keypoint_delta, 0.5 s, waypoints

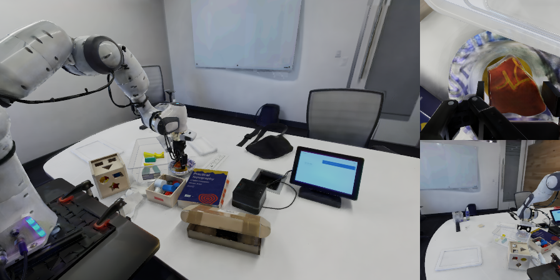R -184 617 932, -6 100 2, -48 -5 87, 68. Camera 660, -2 45 89, 100 4 0

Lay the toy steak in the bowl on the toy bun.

R498500502487497529521502468
